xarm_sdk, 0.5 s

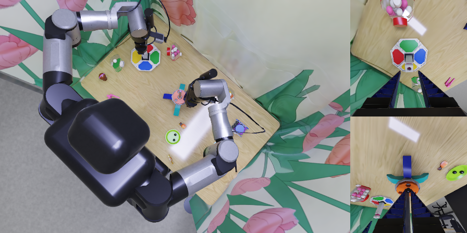R 372 -29 104, -13 23 -97, -87 -50 0, 13. L 412 306 120, 1 -1 -100, -76 -65 0, 51. Camera 157 -153 1235, 9 8 -99, 68 -73 0
right.set_servo_cartesian([371.9, -29.0, 103.8, -179.7, 15.0, -59.8])
right.set_gripper_position(107)
left.set_servo_cartesian([412.3, 305.7, 120.3, -180.0, -0.4, -49.1])
left.set_gripper_position(422)

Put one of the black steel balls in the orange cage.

right.set_servo_cartesian([371.3, -27.9, 96.6, -179.8, 15.0, -59.8])
right.set_gripper_position(55)
left.set_servo_cartesian([412.4, 305.7, 120.5, -180.0, -0.4, -49.1])
left.set_gripper_position(432)
